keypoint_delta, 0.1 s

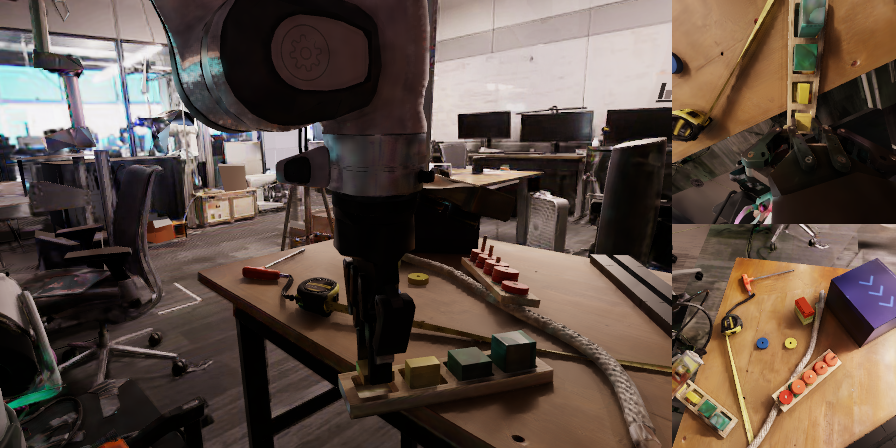R 29 218 369, 0 100 0, 21 0 -98, 26. Camera 258, -1 22 98, 100 3 0

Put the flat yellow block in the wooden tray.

R498511501506501475495501526
